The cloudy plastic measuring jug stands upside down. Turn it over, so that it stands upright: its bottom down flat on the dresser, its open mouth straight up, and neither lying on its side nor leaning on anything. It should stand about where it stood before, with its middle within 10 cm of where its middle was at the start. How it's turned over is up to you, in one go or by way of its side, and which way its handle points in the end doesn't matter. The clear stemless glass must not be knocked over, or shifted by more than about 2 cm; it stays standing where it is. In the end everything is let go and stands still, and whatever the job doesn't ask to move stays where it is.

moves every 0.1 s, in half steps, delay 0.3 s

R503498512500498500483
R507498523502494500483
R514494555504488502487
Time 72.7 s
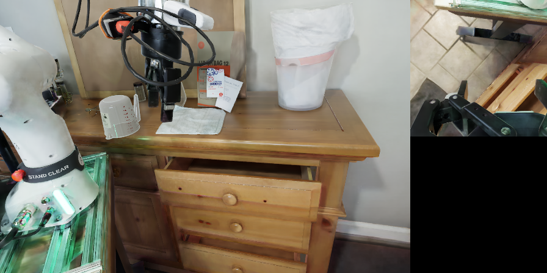C528 R469549367479598495456495590087e370444366

R520492586506480503500
R524488624507472505500
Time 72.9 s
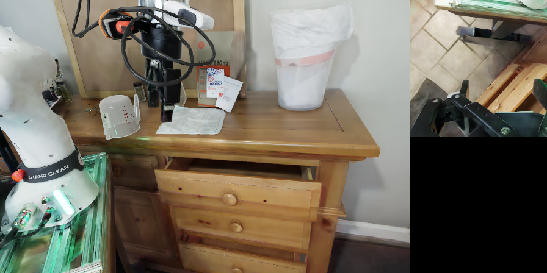C528 R469549368479598495455495589079e370444366

R526484650507466507500
R518482665505464510500
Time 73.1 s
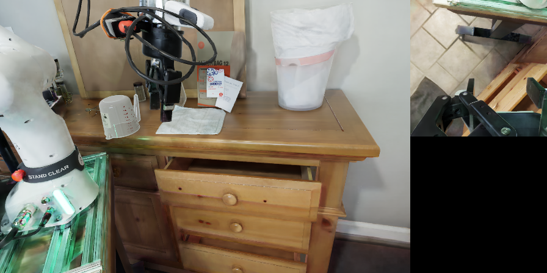C528 R469549371479598495453494588070e370444366

R509482670503462512500
R492484668502464514500
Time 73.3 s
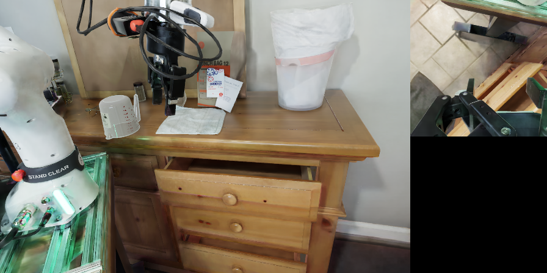C528 R470549379479598495447493585070e372443365

R478486665500464514500
R464486663498466514500
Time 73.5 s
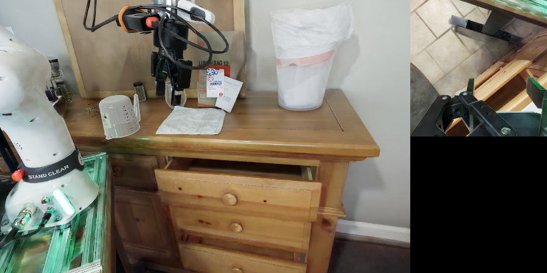C528 R471548392478598495440491579070e376442365

R453488660495466513500
R441488655493468511500
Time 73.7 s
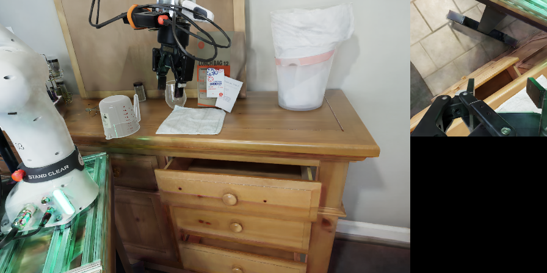C528 R470547404477597493432489573070e381441367

R430490653493468511500
R417492646491468509500
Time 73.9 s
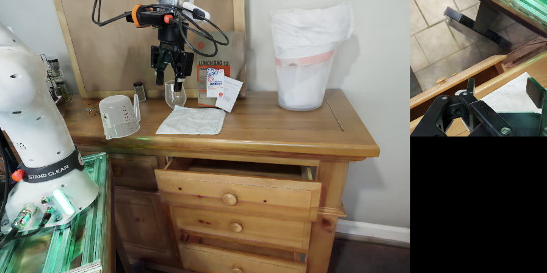C528 R467547416476597491426487566070e385440369

R409494641491470507500
R398496634489470505500
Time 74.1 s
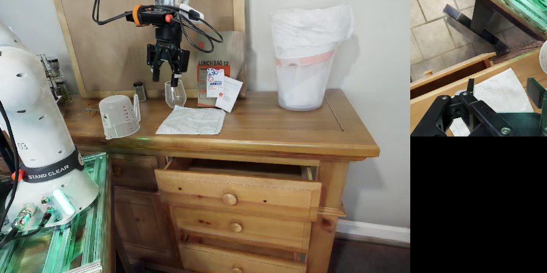C528 R462547428475596487420487558070e388439371

R389496627489470505500
R380496618488470503500
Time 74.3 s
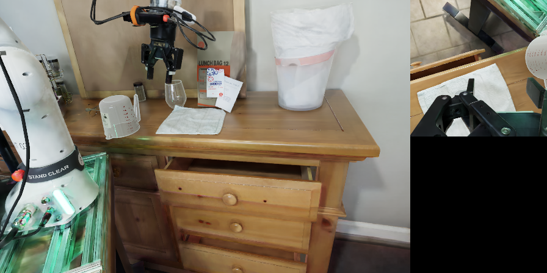C528 R456547438476596484415487551070e390439374

R375496610490472501500
R381496593490476501500
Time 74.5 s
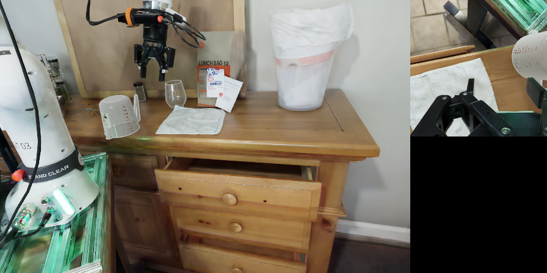C528 R448548448477595480411488544070e392439377

R390494578492478499500
R418494557492486501500
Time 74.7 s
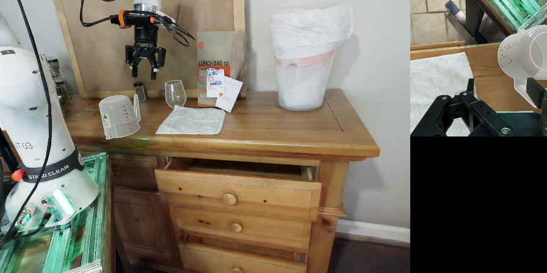C528 R439548456479595476407489536070e394439379

R442492541494490501500
R470490523494496503500
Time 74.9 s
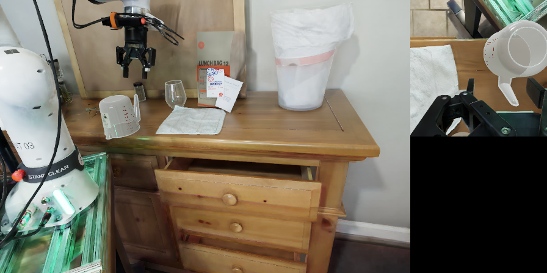C528 R430549463482594473405490529070e394439382

R487490513
R497490506
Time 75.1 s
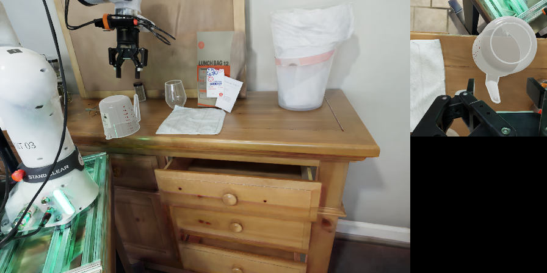C528 R423549467484594471403491524070e395439384

R496490504
R496490504
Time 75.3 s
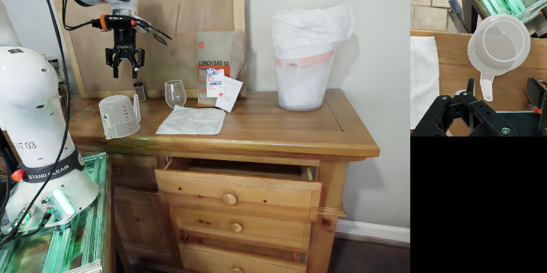C528 R421549469485594470403491522070e395439385

R498490504
R498494504
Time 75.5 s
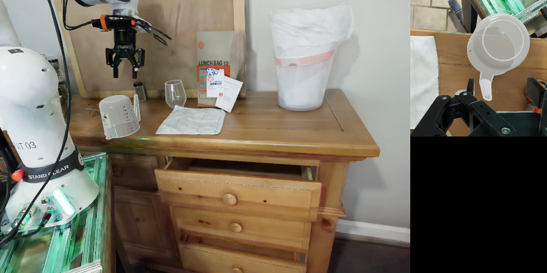C528 R421549469484594470403491522070e395439385

hold
hold
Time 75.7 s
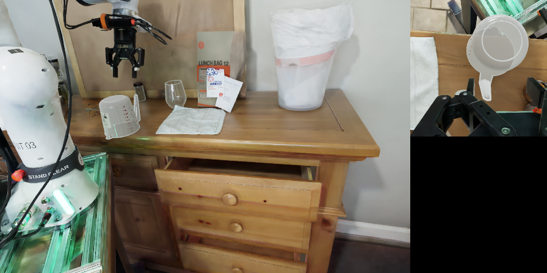C528 R420548469484594469403491523070e396439386

hold
hold
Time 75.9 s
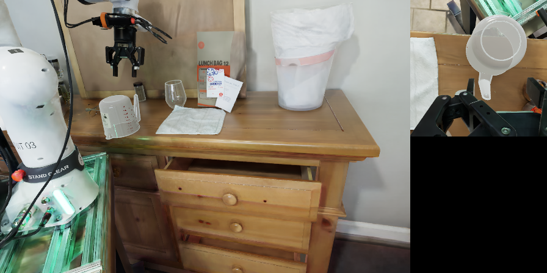C528 R420548470483593469403490523070e396439386

hold
hold
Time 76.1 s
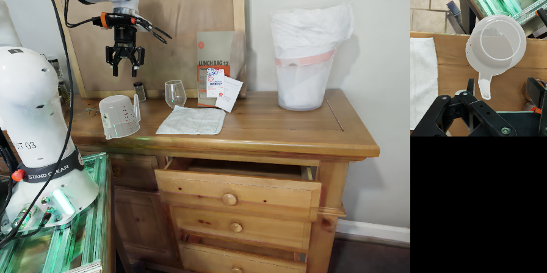C528 R420548470483593468403490523070e396439386

R505506506
R507514513
R515536531
R523558548
R522584552
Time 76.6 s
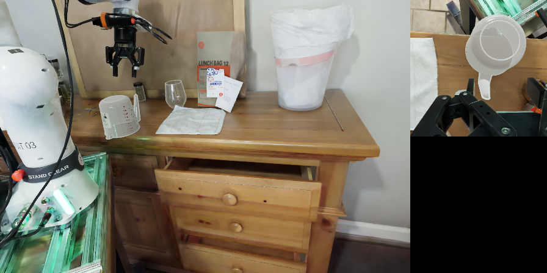C528 R420548470483593468403490523070e397439387

R520600550
R511606531
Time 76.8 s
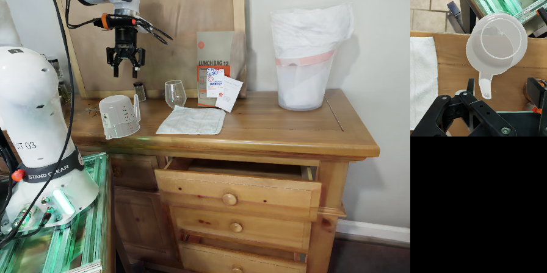C528 R421549471483593468403491523070e398440388

R504602518
R498586504
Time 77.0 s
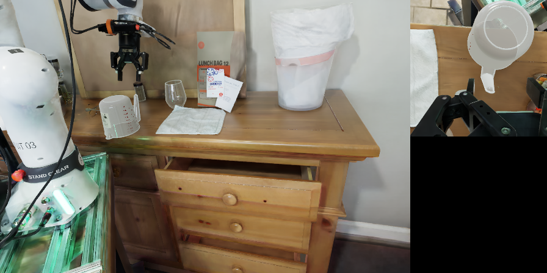C528 R422555474484593468403491523070e402440392

R497572494
R497550488504498496500
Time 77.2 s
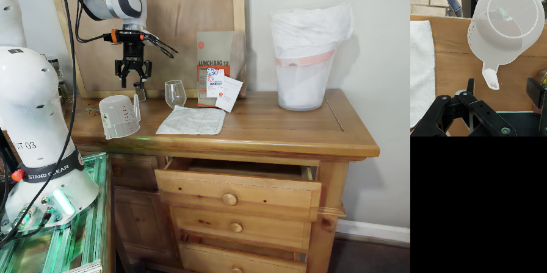C528 R423562476483593467403490524070e406442397

R499536488503498494500
R499520492505498493500
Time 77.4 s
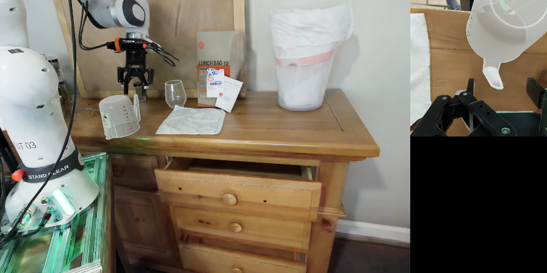C528 R423569477482593467403490524070e409443401

R501512494506498495500
R502508496506500495500
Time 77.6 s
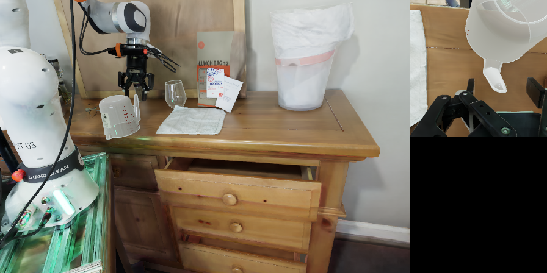C528 R423572476482593467403490524070e410444402

R503506494
R503506494
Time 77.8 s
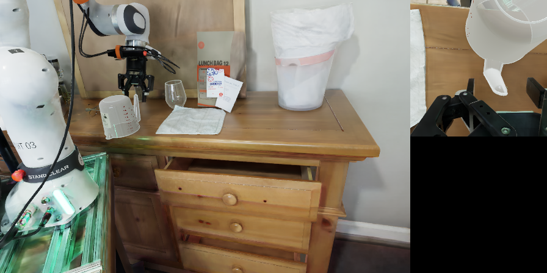C528 R422574476483593467403490523070e410444402

R503506494
R503504492
